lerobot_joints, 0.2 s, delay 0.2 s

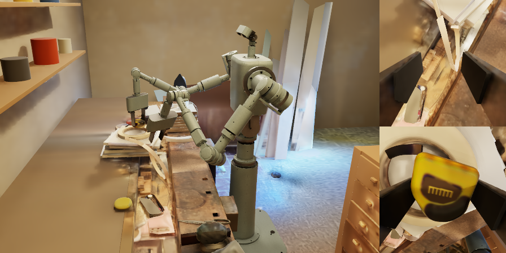R joints 160 -93 -95 -48 4 118 52, 636 -231 273, 0 0 -100, -71 -70 -1, 74. L joints -127 -81 141 -111 -36 94 -6, 528 96 291, 26 -42 -87, -86 -51 -1, 54. Camera 508 1779 970, -9 -93 -34, -100 10 0
{"right_j1.pos": 160.1, "right_j2.pos": -93.2, "right_j3.pos": -94.6, "right_j4.pos": -48.2, "right_j5.pos": 3.8, "right_j6.pos": 118.2, "right_j7.pos": 52.2, "right_grip.pos": 84, "left_j1.pos": -126.9, "left_j2.pos": -81.5, "left_j3.pos": 141.1, "left_j4.pos": -111.1, "left_j5.pos": -36.2, "left_j6.pos": 94.2, "left_j7.pos": -6.4, "left_grip.pos": 61}

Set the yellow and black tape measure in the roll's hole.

{"right_j1.pos": 162.5, "right_j2.pos": -95.9, "right_j3.pos": -94.9, "right_j4.pos": -42.9, "right_j5.pos": 3.3, "right_j6.pos": 115.4, "right_j7.pos": 53.3, "right_grip.pos": 37, "left_j1.pos": -126.8, "left_j2.pos": -81.6, "left_j3.pos": 141.4, "left_j4.pos": -111.2, "left_j5.pos": -35.9, "left_j6.pos": 94.1, "left_j7.pos": -6.5, "left_grip.pos": 61}
